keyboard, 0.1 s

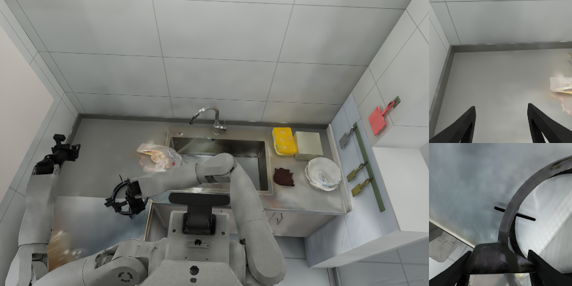R -391 1328 450, -21 97 -14, -50 1 87, 56. L -693 1113 700, 9 49 87, 100 -1 -10, 54. Camera 1629, 2 84 55, 100 -2 0

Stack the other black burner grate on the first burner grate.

R> a1 f1 w1 z30
